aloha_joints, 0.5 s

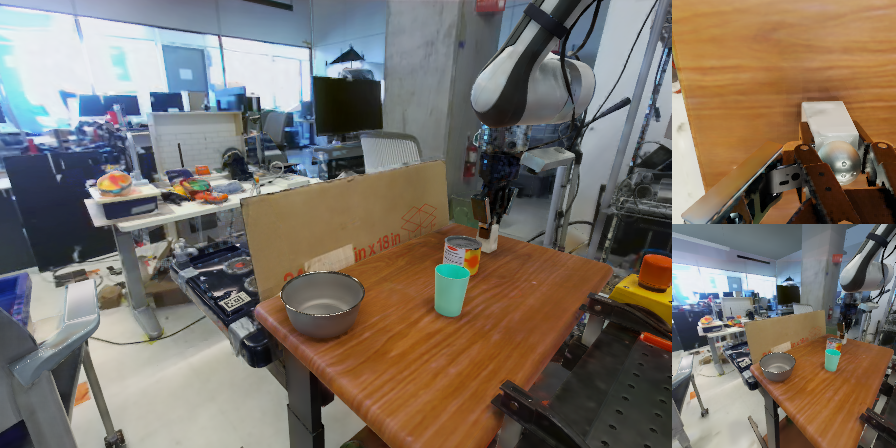R joints -18 37 -3 -110 2 147 -25, 584 -222 45, 0 0 -100, -4 100 0, 30. Camera 255 423 294, 76 -56 -33, -59 -81 -1
[-0.319, 0.644, -0.044, -1.913, 0.043, 2.568, -0.431, 0.34]

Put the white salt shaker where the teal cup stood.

[-0.312, 0.537, -0.045, -1.959, 0.035, 2.503, -0.418, 0.00]
